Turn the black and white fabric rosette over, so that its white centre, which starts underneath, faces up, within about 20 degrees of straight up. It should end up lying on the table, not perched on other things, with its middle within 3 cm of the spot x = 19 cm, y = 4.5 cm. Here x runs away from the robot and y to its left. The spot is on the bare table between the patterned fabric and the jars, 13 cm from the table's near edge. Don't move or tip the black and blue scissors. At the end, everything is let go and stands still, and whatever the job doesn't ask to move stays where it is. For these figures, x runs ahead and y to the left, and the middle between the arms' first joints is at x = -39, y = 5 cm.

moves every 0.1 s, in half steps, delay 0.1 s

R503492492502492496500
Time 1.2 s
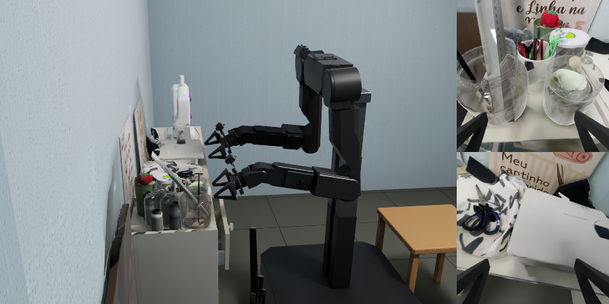C520 R474680755408539493481472594099e589672787 L485677640407536492491499600099e606675640

R506490483503484490500
R502472476505476488500
R498460466509470487500
R492452457509468491500
R493456455507468491500
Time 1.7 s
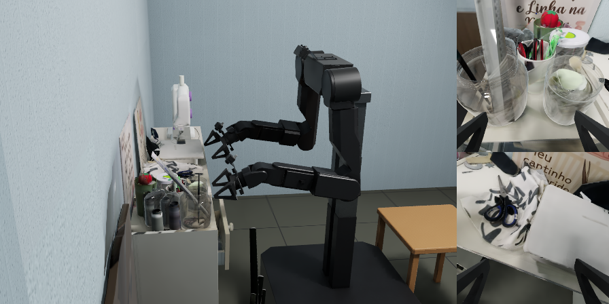C520 R475678748418552477458472586099e583670793 L485677640407536492491499600099e606675640

R493468455507468487500
R491472453509468487500
R485476452509468487500
R485486454510468485500
R482498458512470485500
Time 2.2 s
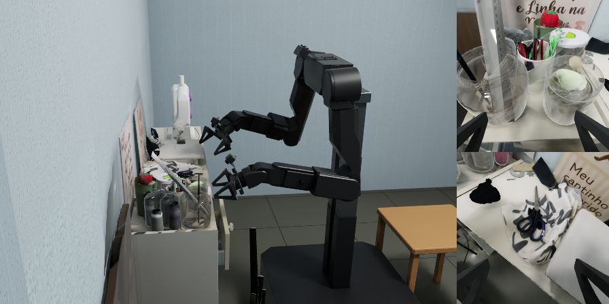C520 R475672735436564458431474567099e567665798 L485677640407536492491499600099e606675640

R480502456510470483500
R481506452510470481500
R474504455512470483500
R475508451510470481500
R471512449512472481500
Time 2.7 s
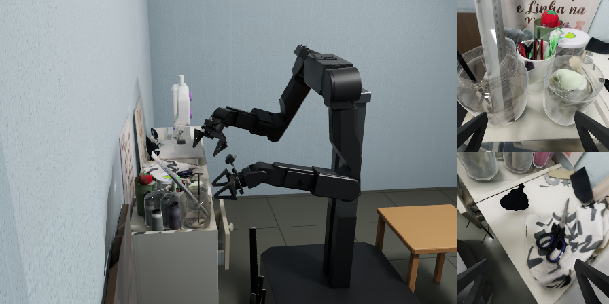C520 R471671723459575449412481543099e547658795 L485677640407536492491499600099e606675640

R472516443510472481500
R473514433508468481500
R482514460507482487500
R479514472507488489500
R487518469507484487500e448462479
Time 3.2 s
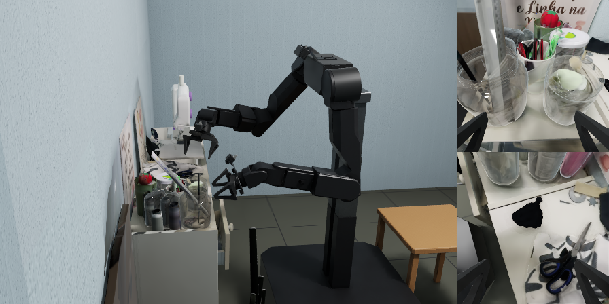C520 R466673712479582447403489521099e529649788 L485677640407536492491499600099e606675640

R482514462507484487500e441456472
R483502472507488493500
R488508477503492492500
R494512479503490492500
R492508481505492492500
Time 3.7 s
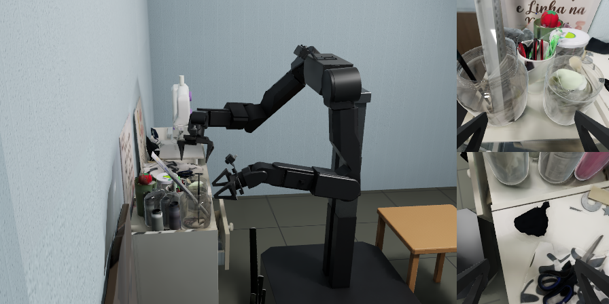C520 R463676706491585449401496510099e521643784 L485677640407536492491499600099e606675640

R490502481503494494500
R492502481502494496500
R496506481503492494500e475474485
R494504481503492494500e474472483
R493500491506496499500
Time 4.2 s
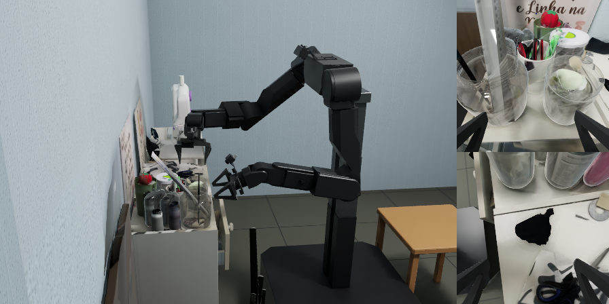C520 R461677703497586449400499504099e517639780 L485677640407536492491499600099e606675640

R496500496
R503502494
R503502494
R503502494
R501500494
hold
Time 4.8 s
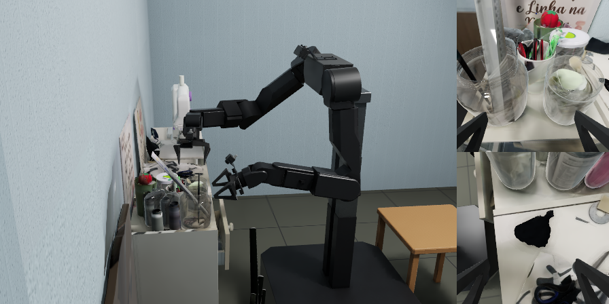C520 R461677701498586449400500504099e515638779 L485677640407536492491499600099e606675640

hold
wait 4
R499514494500498500494
R497528488500494500494
R498546480500492498500
R499554474500494498500
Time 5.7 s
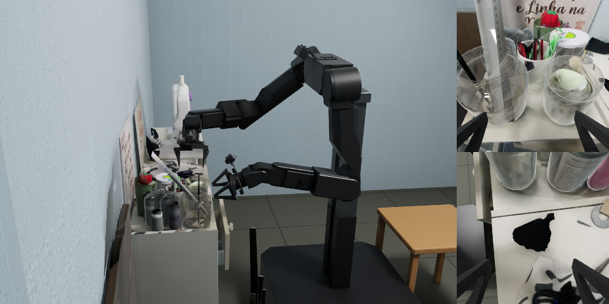C520 R461681699499586449400499500093e514637776 L485677640407536492491499600099e606675640

R499538486
R501532488502498496500
R497532490
R499534486502498498500
R503526488
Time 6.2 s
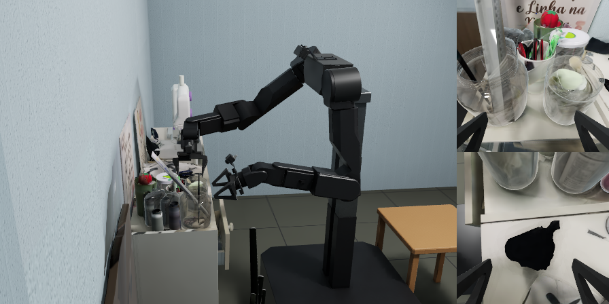C520 R460690694501586449400500498093e512636770 L485677640407536492491499600099e606675640

R501520494
R498516496
R501518494
R501516492
R501514494
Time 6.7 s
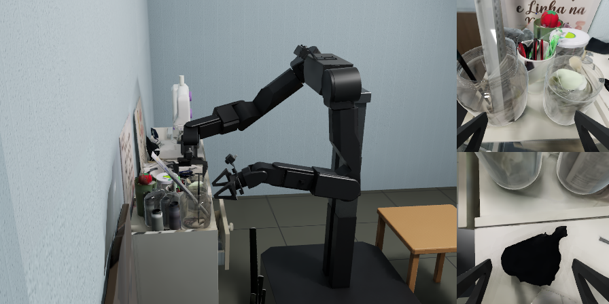C520 R461694692502586449400501497093e511636767 L485677640407536492491499600099e606675640

R500514496500498500500
R500512496
R500506500
hold
hold
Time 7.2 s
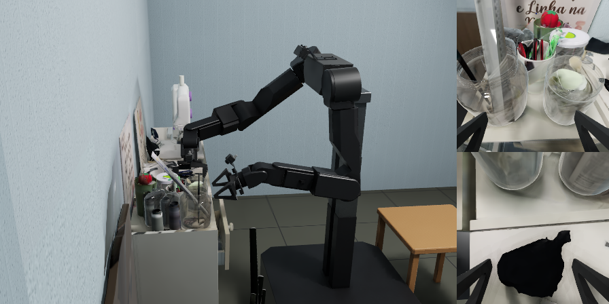C520 R460696691502586449400501497093e511635765 L485677640407536492491499600099e606675640

hold
R500500500502500500460 L500500500500500500488
R500500500502500500460 L500500500500500500488
R500498498500500502460 L500500500500500500494
R498498498498500502477
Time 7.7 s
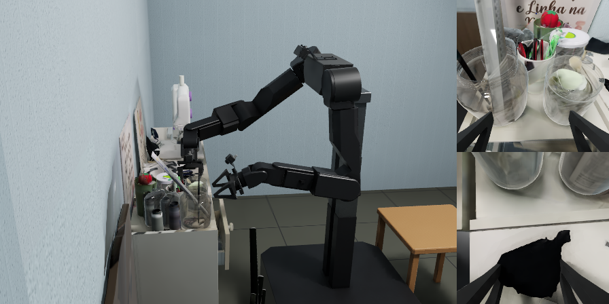C520 R461696691502586449400501497056e511635765 L485677640407536492491499600086e606675640

R500500500500500500481
R500500502502500500481
R500498498498500500481
hold
hold
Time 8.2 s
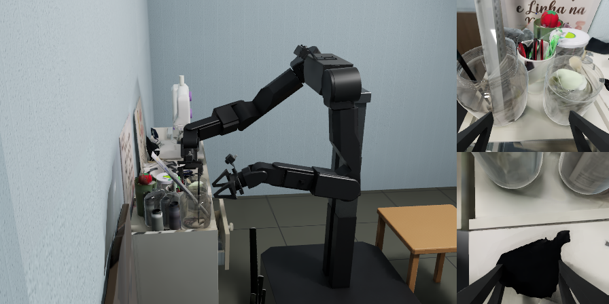C520 R460696691502586450400500497056e511636766 L485677640407536492491499600086e606675640

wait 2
R500480502494506495490 L503488508502506502500
R501458506489514491490 L507476515504510504500
R502440504479520486490 L510458519501514506500
R505444515478524482490 L514450524501518508500
R506458519478526478490 L513450526503520508500
R507456513478526478490 L511456527503522508500
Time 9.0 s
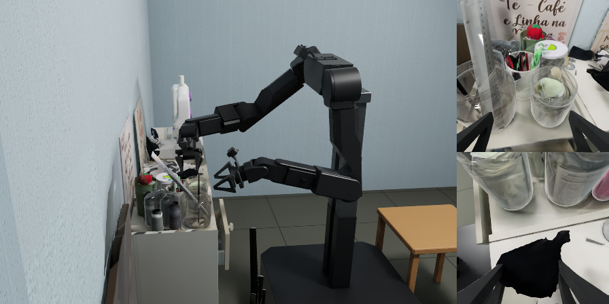C520 R460681691504578437402515513055e514639770 L486669646405531506504494600086e606674636

R505460511478526478490 L509458529503520508500
R507462511478524478490 L505462529503520506500
R507470515480524476490 L502462534503522508500
R505472515480524476490 L499464532501522510500
R505474513480522476490 L493462533503522510500
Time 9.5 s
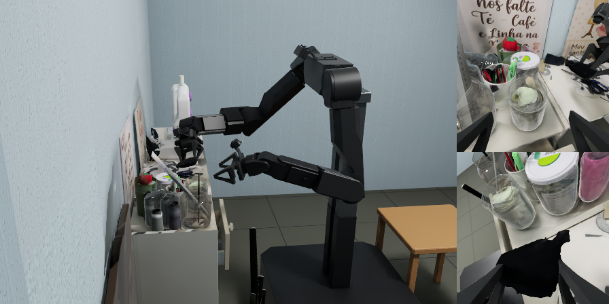C520 R459670692504565424413539529055e520645773 L488662653407526525523490597086e606673631

R505476513480522476490 L491464533503520510500
R505478513479524474490e522516524 L489470531503520508500
R507478509479522474490e521514526 L487480533503522506500
R506488517487516474490 L483486528501520508500
R509488507483516472490 L481492528503520506500
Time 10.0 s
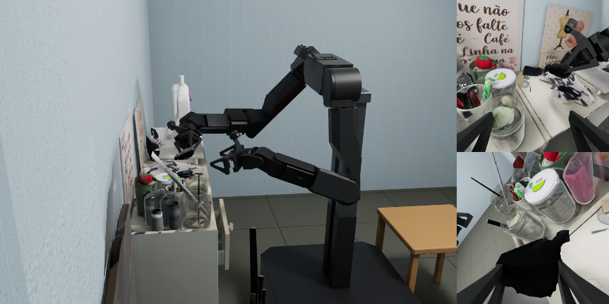C520 R458662694501550413432564536055e524649776 L485654662411516542541489591086e600671626

R507490507483518468490 L483496530504520504500
R508484505481514468490e515510512 L479498528504520504500
R508482499479512470490e509504511 L479498530504520504500
R506490505485510470490 L475502528502520504500
R505494509485510466490 L477500530504520504500
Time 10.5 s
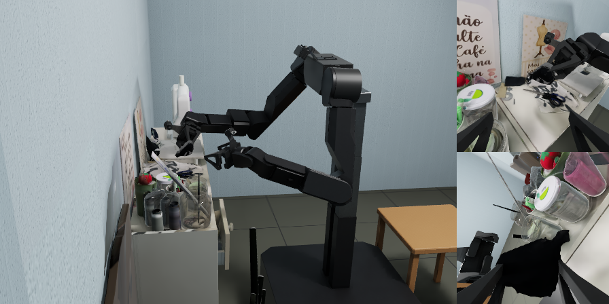C520 R458657694502535406458586531055e526651777 L482651671420508559558488581086e591670622

R503496508483510466490 L475502526504520504500
R503494506481508466490e509506507 L475502526504520504500
R506494501482506464490e505502507 L471506523502518504500
R504504504488506465490 L471506523504520504500
R502500504485506466490 L471508523504520504500
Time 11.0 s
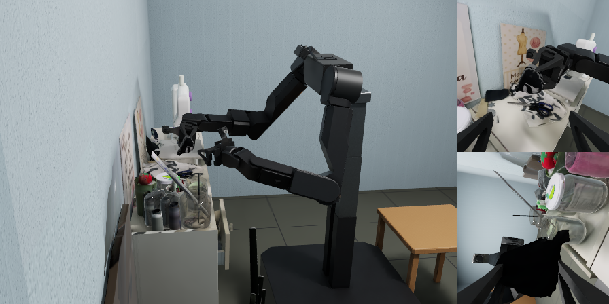C520 R458653695505520402490598519055e527652776 L477649679432500573573489568086e580667620

R499500506484506464490 L466514519504518502500
R500502504482506462490 L464516516504518502500
R502506502482504462490e504504502 L456518520502518502500
R502508504482504462490e504502504 L451520525502518502500
R501520506488502463490 L452516537502512500500
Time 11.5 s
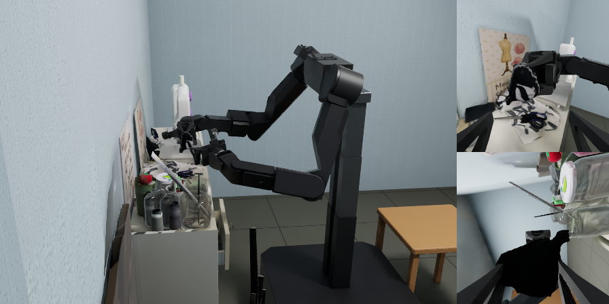C520 R458649695505502400520598503055e527652775 L469650684446493584584493553086e567663620

R497512508486502462490 L455514550502506496500
R495512510490504477490 L477508544502506498500
R498508504490504481490 L482502538
R500506500488502477490 L481502532
R500510502488500477490 L480498538
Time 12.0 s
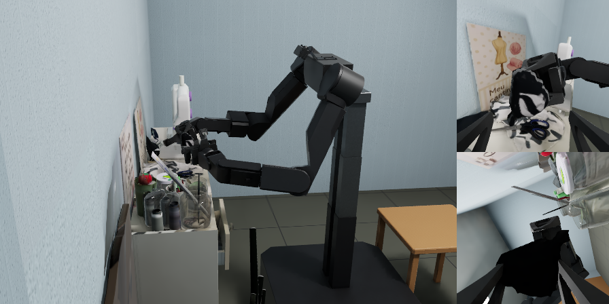C520 R457649696504492400541591494055e527653774 L462651691448493585586492551086e557661624

R500514502492502481490 L484496535
R500512504494502483490e512514483 L487498525
R502508502493502485490e512516481 L488500521
R500512500493502487490 L490500523
R504518502495500487490 L490498523
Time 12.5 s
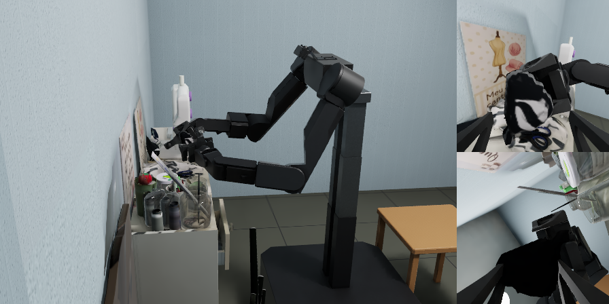C520 R457647696503486401550586489055e528654771 L460651697449493585586492551086e554660627

R501520506497502486490 L490498523
R502516504495502487490 L490500521
R504512502493502491490e514514485 L494500519
R504516500497502492490e514514485 L497500514
R504518500499502494490 L497500510
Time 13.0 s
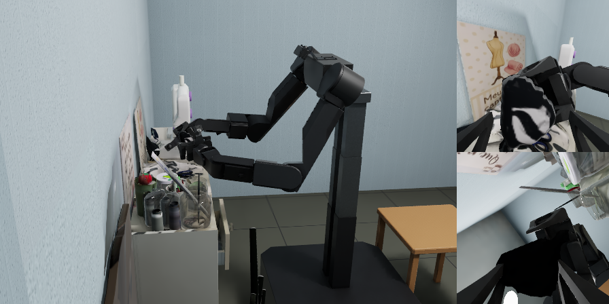C520 R456647696502483401555582487055e528654770 L458650699449492585586492551086e552660629

R506518503 L497500510
R504518504 L497500510
R504516504 L499500510
R500508502 L499500506
hold
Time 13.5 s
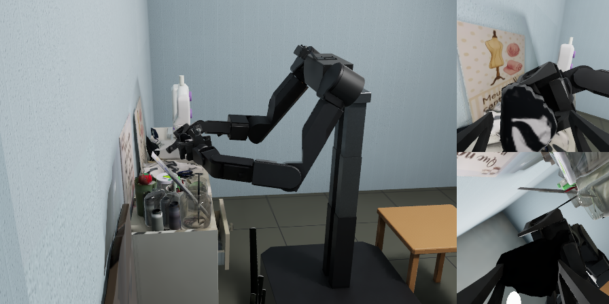C520 R457649697501483402557581486055e529655769 L458651700449492586586492550086e551660630

hold
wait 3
L500500502500500500460
L500500502500500500460
L500498500500500500460
L502500500500500500479
